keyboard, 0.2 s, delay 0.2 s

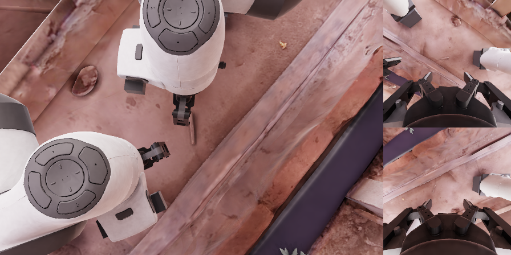R -110 648 -11, 0 100 1, -91 0 -42, 85. L -12 646 130, 0 100 0, 12 0 99, 85. Camera 961, -1 100 9, 100 1 0

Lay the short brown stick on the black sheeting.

L> d1 f22 s3 e5 x5
